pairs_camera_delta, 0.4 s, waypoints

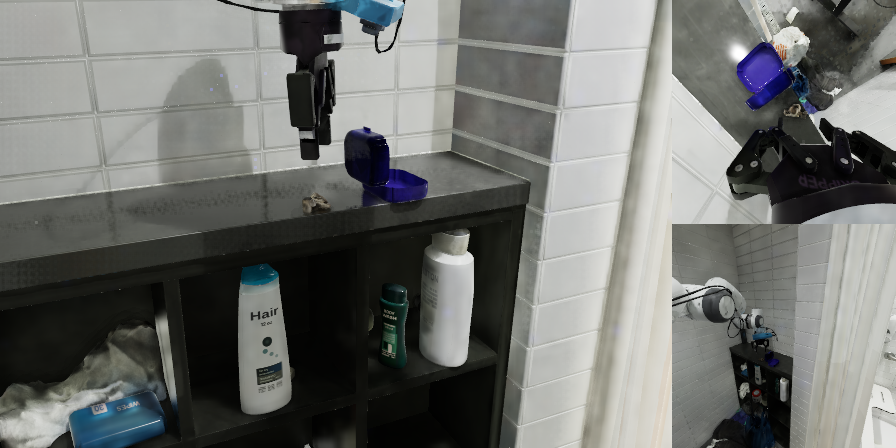R -23 -96 741, 5 93 37, -19 37 -91, 67. Camera 545, -1 -93 -36

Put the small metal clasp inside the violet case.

position x=-9 y=-1 z=+5 rotation rx=-1.0 ry=-0.3 rz=+2.3 grip=+1
